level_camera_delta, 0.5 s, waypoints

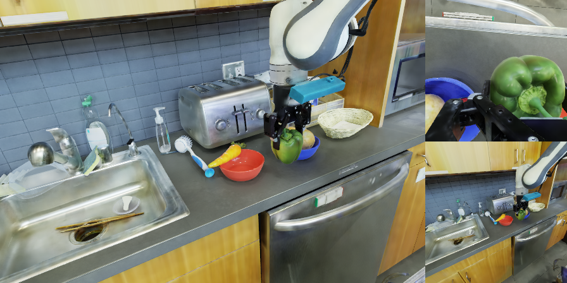R 172 315 621, 1 100 0, -87 1 -48, 75. Camera 423, -5 42 91, 99 11 0

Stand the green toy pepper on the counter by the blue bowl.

R505539495500516501460
